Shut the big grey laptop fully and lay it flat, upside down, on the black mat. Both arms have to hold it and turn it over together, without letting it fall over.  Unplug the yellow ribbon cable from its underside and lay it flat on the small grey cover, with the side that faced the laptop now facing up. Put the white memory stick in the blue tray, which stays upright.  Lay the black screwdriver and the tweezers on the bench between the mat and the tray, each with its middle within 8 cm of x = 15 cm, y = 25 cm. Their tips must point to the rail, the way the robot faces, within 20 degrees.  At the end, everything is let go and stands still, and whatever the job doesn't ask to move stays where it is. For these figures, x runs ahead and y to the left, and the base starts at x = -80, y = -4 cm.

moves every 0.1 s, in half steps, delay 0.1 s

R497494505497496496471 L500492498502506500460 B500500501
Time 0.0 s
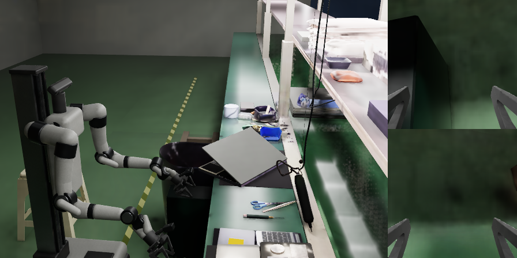C520 R476778614570566474486476404090e362725643 L500775752576566498482518403090e382724763

R491486509495492493471 L493486495506510499460
R483476521490482487484 L492466489510520497460
R472478528488476486500 L488458486514528496460
R464476529486472484500 L486454488516532496462
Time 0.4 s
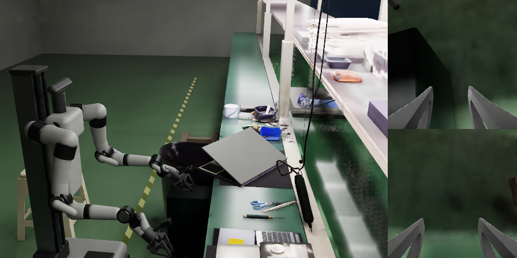C520 R475772618579557478494472404059e355725641 L501767750578562492471524407021e381722768

R464474529484472484500 L482456490518532498480
R464472531484472484500e433498483 L482454488518532498500
R467470535485470482500 L484450486518534496500
R466470531485472482500 L486450488518534496500
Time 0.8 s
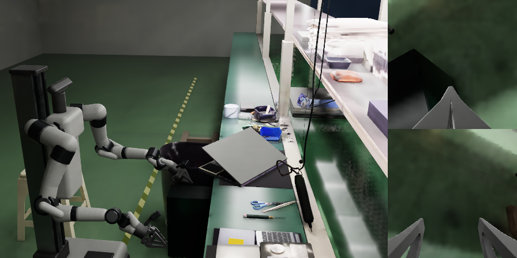C520 R469765625589544491509462408059e342724636 L497757746577562481452535420000e380717779

R465468525483472482500 L490446487518534496500
R468464529483472480500 L492442485517534494500
R468466529483472482500 L490442483517534494500
R466468529483472482500 L490444485517534494500
